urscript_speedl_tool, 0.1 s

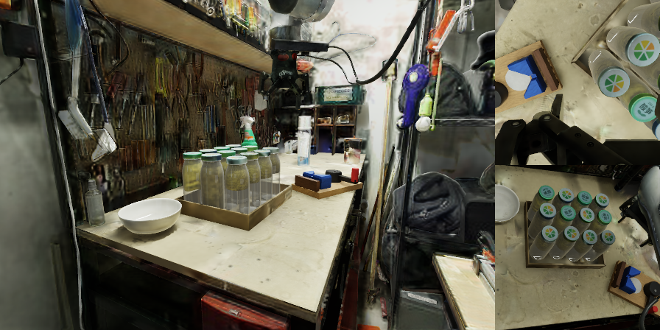R 108 -19 751, 0 100 0, -99 0 -17, 88. Camera 262, 0 19 98, 100 1 0

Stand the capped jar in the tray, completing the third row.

halt
